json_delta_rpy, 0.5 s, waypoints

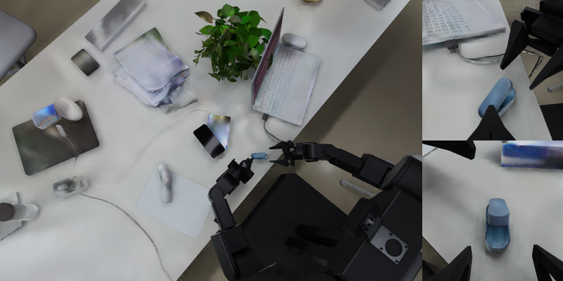R 330 -137 45, 68 56 -48, 64 -77 1, 55. L 382 -50 92, -7 -92 -38, -100 8 -1, 0. Camera 369 223 1244, 16 -19 -97, -75 -66 0

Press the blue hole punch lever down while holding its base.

{"right": {"position": {"x": 22.0, "y": 22.0, "z": -30.0}, "rotation": {"roll": 0.6, "pitch": -0.5, "yaw": -0.4}, "grip": 0.53}, "left": {"position": {"x": -14.7, "y": -46.8, "z": -10.7}, "rotation": {"roll": -0.5, "pitch": 1.0, "yaw": -0.3}}}
